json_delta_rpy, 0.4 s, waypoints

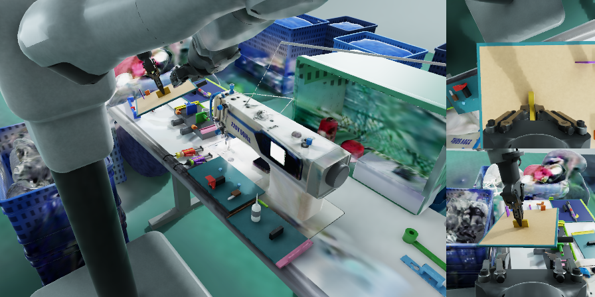R 325 13 313, 13 75 -65, 99 -11 8, 58. L 341 184 217, 22 -31 -92, 37 90 -22, 9. Camera -124 -763 711, 50 65 -58, 80 -61 0

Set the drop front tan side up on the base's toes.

{"right": {"position": {"x": -6.0, "y": -25.0, "z": -50.3}, "rotation": {"roll": 4.1, "pitch": -0.7, "yaw": -1.8}}, "left": {"position": {"x": -2.8, "y": 22.9, "z": -58.4}, "rotation": {"roll": 8.8, "pitch": -3.4, "yaw": -11.8}, "grip": 0.00}}
